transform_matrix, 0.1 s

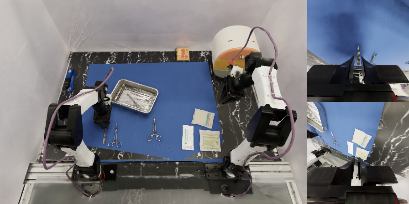R 283 -287 171, 15 42 -89, 1 -91 -42, 13. L 229 280 20, -2 1 -100, 0 -100 -1, 20. Camera -174 15 944, 50 2 -86, 0 -100 -2
right matrix: 0.988 0.012 0.151 0.283 -0.053 -0.906 0.420 -0.287 0.142 -0.423 -0.895 0.171; gripper: 0.013
left matrix: 1.000 -0.001 -0.019 0.229 -0.001 -1.000 0.005 0.280 -0.019 -0.005 -1.000 0.020; gripper: 0.020

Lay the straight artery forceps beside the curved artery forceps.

right matrix: 0.988 0.012 0.151 0.283 -0.053 -0.906 0.421 -0.287 0.142 -0.424 -0.895 0.171; gripper: 0.012
left matrix: 0.991 0.133 -0.019 0.246 0.133 -0.991 0.002 0.263 -0.019 -0.005 -1.000 0.064; gripper: 0.021
